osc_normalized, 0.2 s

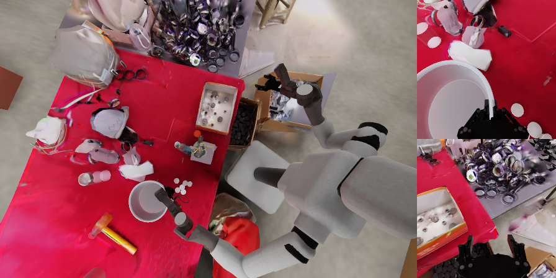R 455 -349 195, 80 -8 -59, -11 -99 -1, 70. L 540 468 100, 73 -10 -67, -25 -96 -13, 6. Camera 425 195 1119, 8 -11 -99, -80 -60 0

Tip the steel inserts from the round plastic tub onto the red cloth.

[0.000, 0.000, 0.000, 0.000, 0.000, 0.000, -1.00, -0.001, 0.000, -0.088, 0.005, -0.009, 0.004, 1.00]
